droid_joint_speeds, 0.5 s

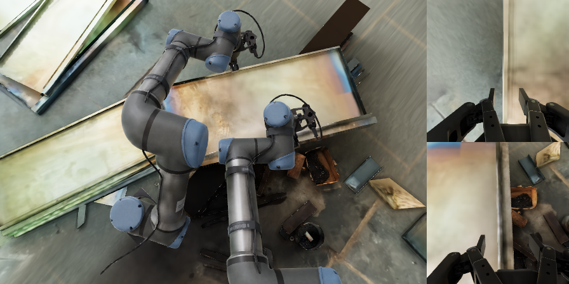R joints -44 -112 -90 -63 67 75, 620 40 372, 33 -21 -92, -52 -85 1, 71. L joints -65 -123 -82 -62 86 56, 699 419 298, 8 -4 -100, -52 -86 -1, 40. Camera 165 15 1511, 19 18 -97, 70 -72 0

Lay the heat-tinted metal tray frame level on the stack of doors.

[-0.33, -0.44, 0.79, -0.57, 0.49, -0.34, 0.20, 0.00, 0.00, 0.00, 0.00, 0.00, 0.00, 0.54]
